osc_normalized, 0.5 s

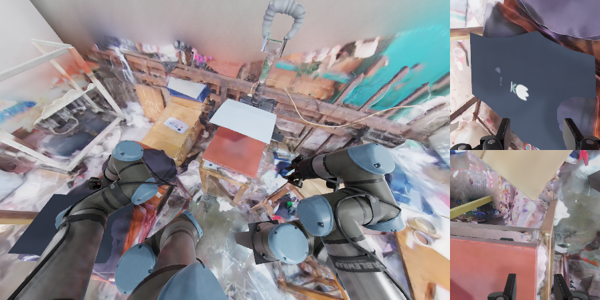R 248 -343 224, 28 10 -96, -86 46 -21, 40. L 261 447 159, -13 61 -78, 0 -78 -62, 56. Camera 53 5 747, 55 -12 -83, -12 -99 7

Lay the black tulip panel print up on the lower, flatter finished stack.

[0.000, 0.000, 0.000, 0.000, 0.000, 0.000, 0.09, -0.002, -0.012, 0.399, 0.000, 0.000, 0.000, -0.28]
